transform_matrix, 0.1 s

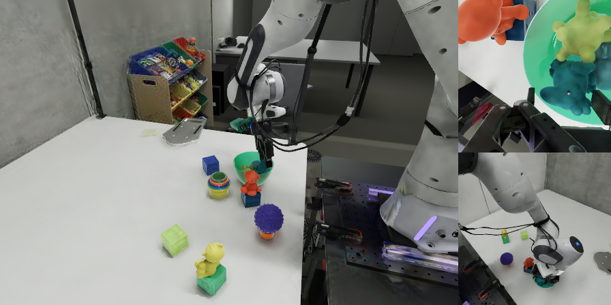R 394 -236 90, -23 27 -94, 40 -85 -34, 70. Camera 326 550 640, 21 -81 -54, -97 -26 0
matrix: 0.887 0.397 -0.234 0.394 0.452 -0.852 0.266 -0.236 -0.094 -0.341 -0.935 0.090; gripper: 0.070

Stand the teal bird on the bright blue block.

matrix: 0.887 0.397 -0.234 0.395 0.452 -0.852 0.265 -0.236 -0.094 -0.341 -0.935 0.089; gripper: 0.030
